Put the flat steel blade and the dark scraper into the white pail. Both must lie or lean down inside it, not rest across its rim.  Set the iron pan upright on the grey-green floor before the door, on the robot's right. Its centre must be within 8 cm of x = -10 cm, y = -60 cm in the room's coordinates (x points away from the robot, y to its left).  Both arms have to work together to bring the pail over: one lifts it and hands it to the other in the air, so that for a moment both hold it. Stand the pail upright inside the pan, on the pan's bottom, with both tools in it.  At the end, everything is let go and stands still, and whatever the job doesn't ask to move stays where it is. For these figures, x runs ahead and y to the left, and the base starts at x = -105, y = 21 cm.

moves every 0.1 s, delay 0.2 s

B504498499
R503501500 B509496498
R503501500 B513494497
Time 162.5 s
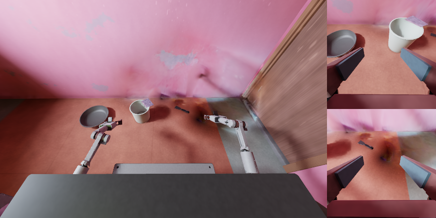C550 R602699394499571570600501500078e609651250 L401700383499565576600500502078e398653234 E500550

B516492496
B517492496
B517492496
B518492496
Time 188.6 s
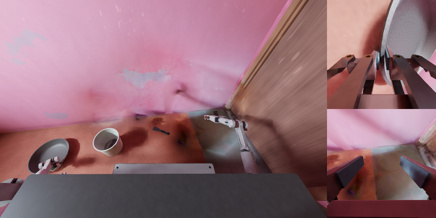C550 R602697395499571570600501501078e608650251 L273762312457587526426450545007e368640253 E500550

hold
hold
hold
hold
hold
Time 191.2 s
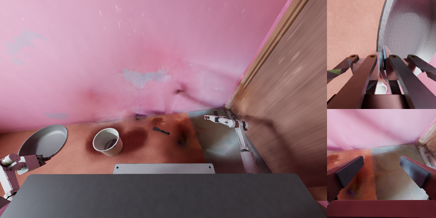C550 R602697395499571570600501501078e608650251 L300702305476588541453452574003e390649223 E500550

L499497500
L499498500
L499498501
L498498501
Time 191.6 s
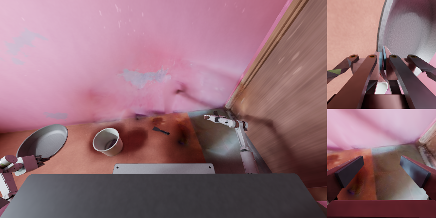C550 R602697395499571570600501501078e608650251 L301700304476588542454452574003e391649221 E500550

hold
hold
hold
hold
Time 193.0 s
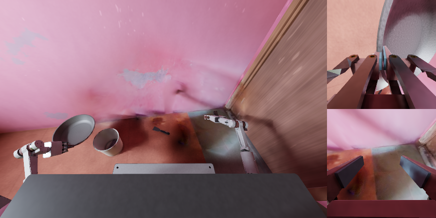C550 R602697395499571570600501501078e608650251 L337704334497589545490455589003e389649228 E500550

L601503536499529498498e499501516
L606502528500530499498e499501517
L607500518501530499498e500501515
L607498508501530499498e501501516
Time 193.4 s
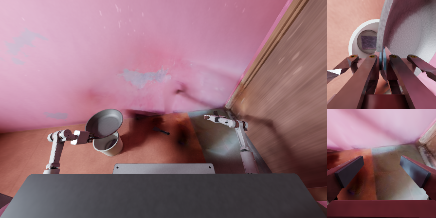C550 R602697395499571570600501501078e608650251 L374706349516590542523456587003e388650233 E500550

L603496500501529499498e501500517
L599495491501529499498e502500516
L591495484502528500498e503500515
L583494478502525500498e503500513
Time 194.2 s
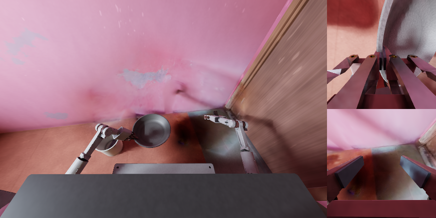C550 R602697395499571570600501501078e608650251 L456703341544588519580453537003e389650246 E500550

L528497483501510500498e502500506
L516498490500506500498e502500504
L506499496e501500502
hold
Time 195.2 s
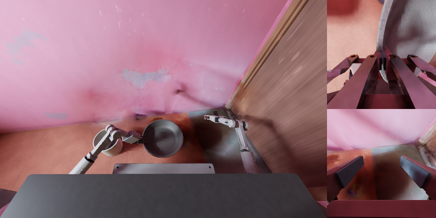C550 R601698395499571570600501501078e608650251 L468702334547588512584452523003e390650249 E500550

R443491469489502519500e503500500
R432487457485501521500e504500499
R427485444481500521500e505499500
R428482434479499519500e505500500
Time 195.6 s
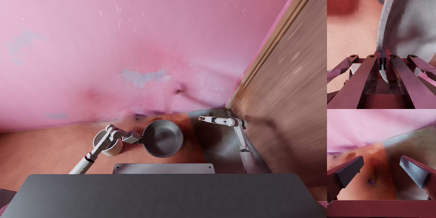C550 R581696383482579559597526495078e609650251 L468702334547588512584452523003e390650249 E500550

R435481426478498516500e505500499
R447481426479497512500e505500499
R461483432482496507500e505500499
R475487446486497504500e503500500
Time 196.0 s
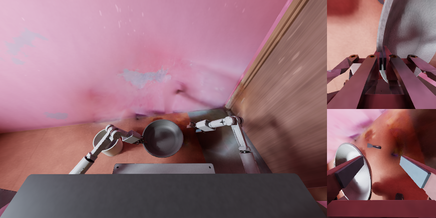C550 R552688353458586530586548483078e611650251 L468702334547588512584452523003e390650249 E500550

R486492467491498502500e502500500
R495497489497499500500e501500501
hold
hold
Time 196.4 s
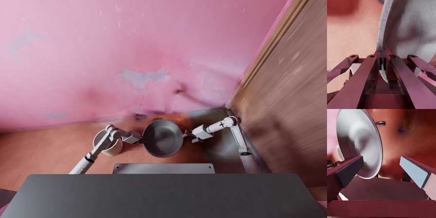C550 R542683333452587512584549477078e612649250 L468702334547588512584452523003e390650249 E500550

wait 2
R494511503e496501498
R480537508e487503496
R470557507499500500500e480504494
R475548501e482503495
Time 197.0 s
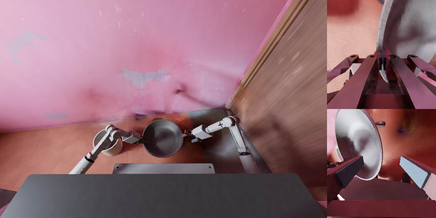C550 R538690335453587513584549477078e611650250 L469702334547588512584452523003e390650249 E500550

R488521498e491501498
R497504498
hold
hold
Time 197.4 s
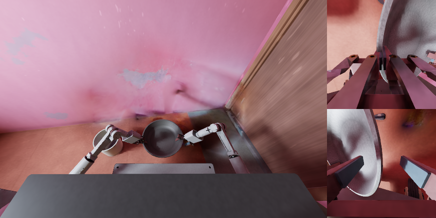C550 R532703335453588511585548477078e606651248 L468702334547588512584452523003e390650249 E500550

hold
R500500500500500500460
R500500500500500499460
R500500500500500500460
R499500500500500500460
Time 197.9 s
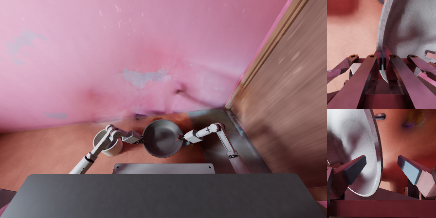C550 R532703335454588511585548477051e606651248 L468702334547588512584452523003e390650249 E500550

R500500500499500499466
R500499500500500500479
hold
hold
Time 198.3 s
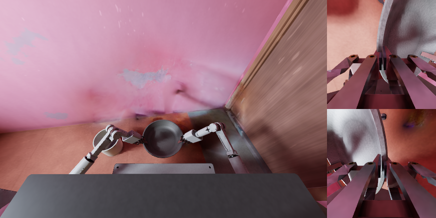C550 R531703335453588511585548478004e605651249 L469701334547587512584451523003e390650249 E500550

hold
hold
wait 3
L500500500500499500540
L500500500500499500540
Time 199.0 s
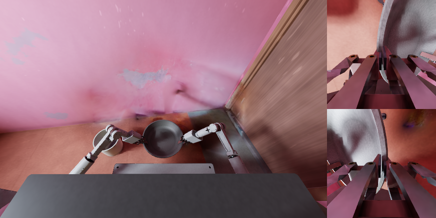C550 R531703335453588511585548478004e606651248 L469701334547587512584451523003e390650249 E500550

L500501500500501500540
R499499501501497500497 L499501500500501500540
L499500500501500500526
L500500500500500500514
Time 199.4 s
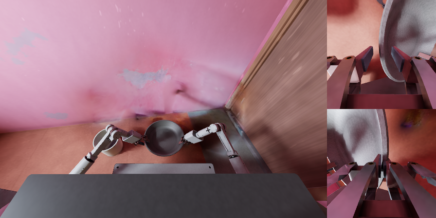C550 R533704334454588510585547476004e606651248 L469701334548587512584451524055e390650249 E500550

hold
hold
hold
hold
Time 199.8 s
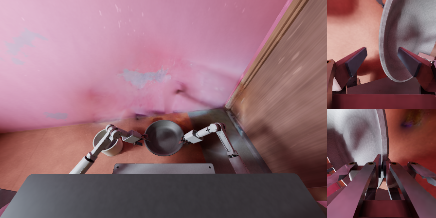C550 R532704335454588510585547477004e606651249 L469701334548587513584451524069e390650249 E500550

R506503508500504500497e500500500
R523512529500514499497e500499502
R546524553499527498497e500499506
R570534568499537498497e500498509
R592541572499544498497e500497510
R608547564499547499497e499497512
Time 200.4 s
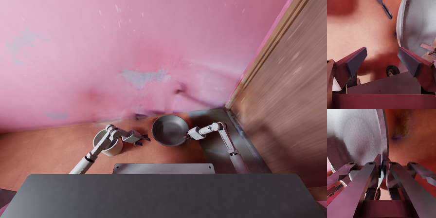C550 R547711351461589523576545453004e606650250 L469701334548587513584451524069e390650249 E500550

R616550550500547499497e500497512
R614550532501545499497e501496512
R602547515502540500497e501496511
R586544501501534501497e501496511
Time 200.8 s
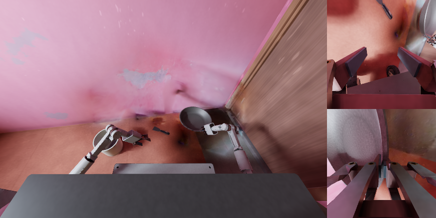C550 R594732377488590543526545414004e606649255 L469701334548587513584451524069e391650249 E500550

R566537494501527501498e501497510
R545527493502519501498e501498507
R524516494501511500498e501499504
R508505498500504500498e500499502
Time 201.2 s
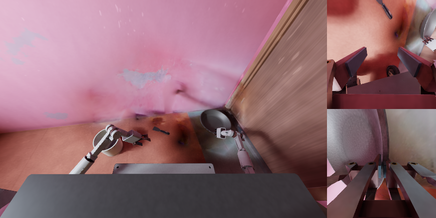C550 R628749379510588547484548414004e606648259 L469701334548587513584451524069e391650249 E500550

hold
hold
hold
hold
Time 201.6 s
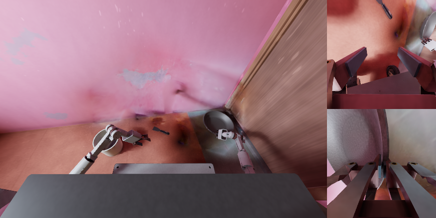C550 R632752378512588546478548415004e606648260 L469701334548587513584451524069e391650249 E500550

hold
R498509502e505498505
R498526503e514494514
R502528500e516493515
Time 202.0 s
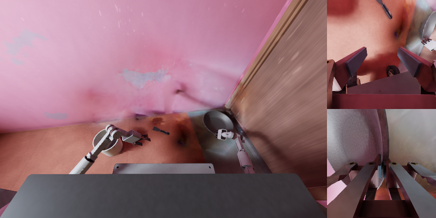C550 R631753378512588547477548416004e607647261 L469701334548587513584451524069e391650249 E500550

R504513499e508496508
R502502499
hold
hold
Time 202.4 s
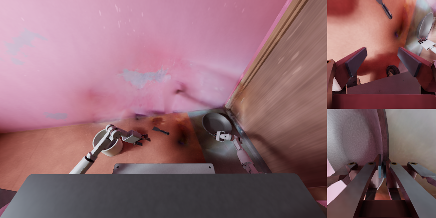C550 R631760378512588546478548415004e610646265 L469701334548587513584451524069e391650249 E500550

hold
hold
R500500500500499500540
R500500500500499500540
R501501500500500500540
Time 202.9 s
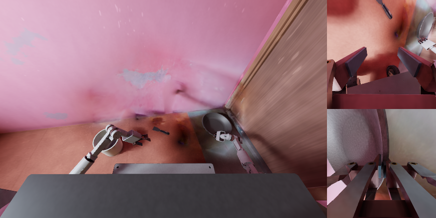C550 R631760379512588547479548415011e610646265 L469701334548587513584451524069e391650249 E500550

R500501499500500500538
R500500499500500500525
R499501500500500500513
R500501500
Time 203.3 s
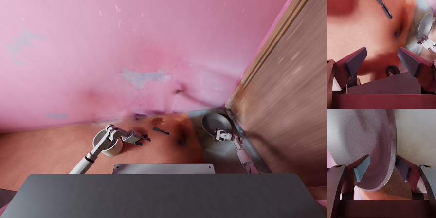C550 R631759380512587548478549416061e611646265 L469701334548587513584451524069e391650249 E500550

hold
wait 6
R497498501500501501500e501500500
R487495504501502505500e502501498
R472491506502503509500e504501495
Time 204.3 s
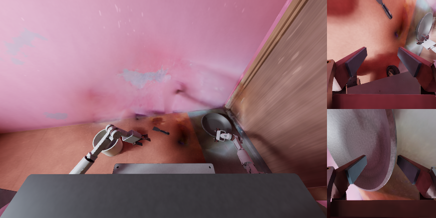C550 R631759380512587548477549416068e611646264 L469701334548587513584451524069e391650249 E500550

R458488506502505513500e506502492
R444486503501505516500e507502491
R432488495499503518500e508502489
R421488486497503521500e510502489
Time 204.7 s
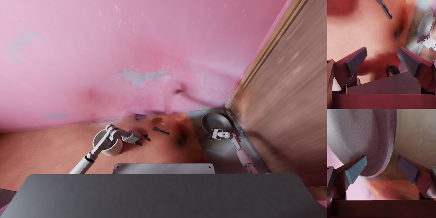C550 R617755382500587549463546419068e613646262 L469701334548587513584451524069e391650249 E500550

R415490474494502522500e511502488
R415492464491501522500e510501489
R421494457490500519500e509501490
R435496456490500515500e509501491
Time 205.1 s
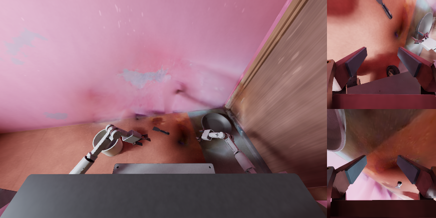C550 R576749372470586542446521419068e617647258 L469701334548587513584451524069e390650249 E500550

R451497462491499511500e507500494
R472498476494499506500e504500497
R491499491498500502500e501500499
hold
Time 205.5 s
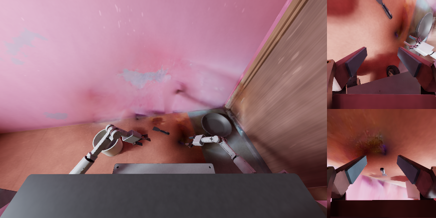C550 R556748357456584532444502417068e620647255 L469701334548587513584451524069e390650249 E500550

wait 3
B506502505
B510503510
B515505515
B518506517
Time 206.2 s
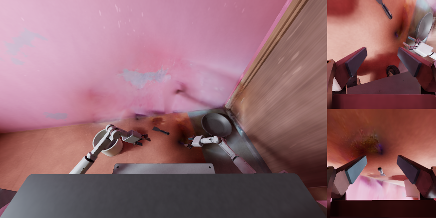C550 R554748356455584530444500417068e620647256 L469701335548587513584451524069e390650249 E500550

B518507519
B519507519
B518507519
B518507519
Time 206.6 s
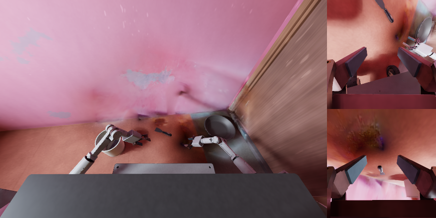C551 R550752356455584530444500417068e616651255 L465705336548587513584451523069e386654250 E500550

B518507519
B518507519
B519507519
B519507519
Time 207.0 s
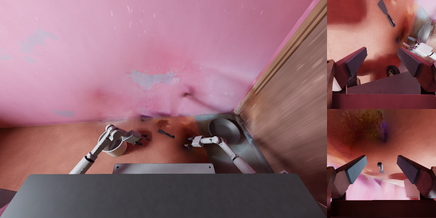C550 R552751360455584530445500417068e618651259 L467704338548587513583451524069e389653252 E500550

B519507519
B518507519
B518507519
B518507519
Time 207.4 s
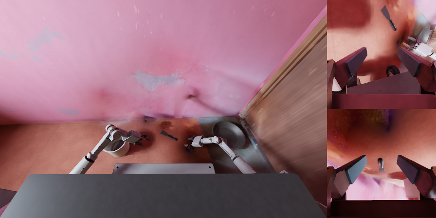C550 R548753359454584530445500416068e615653259 L463706337548587513583451525069e385655250 E500550

B518507519
B518507519
B518507519
B514505514
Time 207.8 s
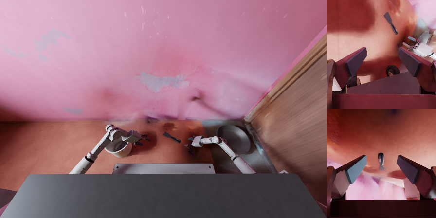C551 R553753358455584531444500417068e618653257 L468706338548587512584451523069e388655253 E500550

B509503508
B505502504
hold
hold
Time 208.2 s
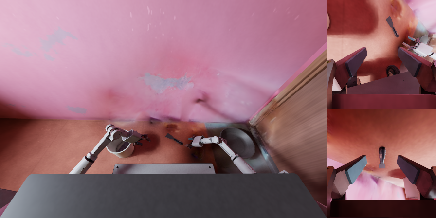C550 R550750356455584531443500418068e614650254 L465703337548587512584451523069e385652252 E500550

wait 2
R498503501e497500503
R494510506e490501509
R489518510500500501500e481501516
R484524512e474500520
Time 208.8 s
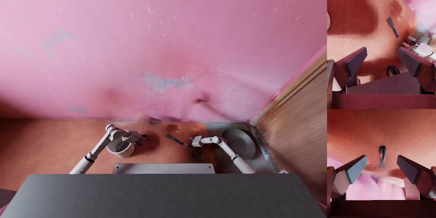C550 R550751357455584531443500418068e613650255 L465703337548587512584451522069e385652252 E500550

R483527511e470499523
R483526509e469498522
R485524506e471497520
R489519503e477496516
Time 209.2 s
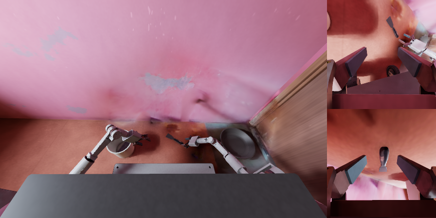C550 R544762361455583531443500418068e604650263 L465703337548587512584451522069e385652252 E500550

R493511500499500499500e486497510
R496504500e494499504
hold
hold
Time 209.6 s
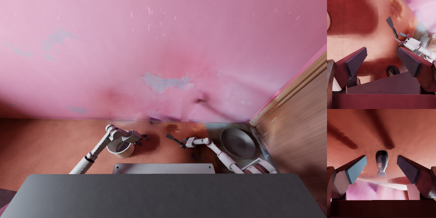C550 R540769362455584530443500418068e595649269 L465703337548587512584451522069e385652252 E500550

hold
hold
R500500500500500500460
R501500500500500500460
R501500500500500500460
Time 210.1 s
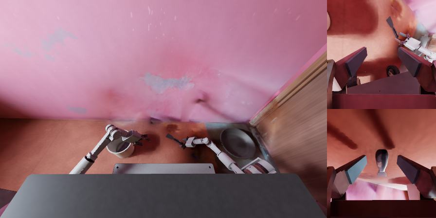C550 R540769362455584530443500418063e595649269 L465703337548587512584451522069e385652252 E500550

R500500500500500500461
R500500500500500500472
R500500500500500500472
R494493505502497500472e500499503
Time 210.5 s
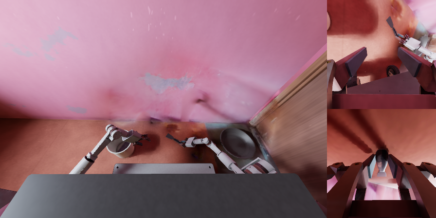C550 R540769362455584530443500418029e595648270 L465703337548587512584451522069e385652252 E500550

R478474518505489501490e499495513
R459449533509479500490e498489526
R443424543513470499490e497483537
R435407540516462497490e496477545
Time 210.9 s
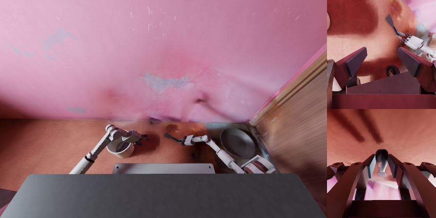C550 R534762367452583529454504412029e595647273 L465703337548587512584451522069e385652252 E500550

R436397532519457493490e497470550
R442392519521453489490e497464553
R457398506521452485490e497458553
R474405497521451480490e496452552
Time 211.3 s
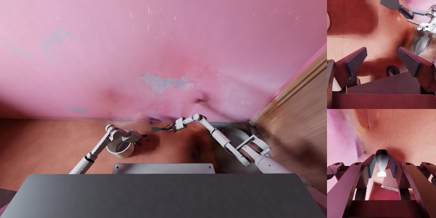C550 R508722380444581516513528405029e593636292 L465703337548587512584451522069e385652252 E500550

R491416491521453476490e496449548
R507426492519459475490e497448543
R519437494517464474490e498449536
R524444497515470475490e497453530
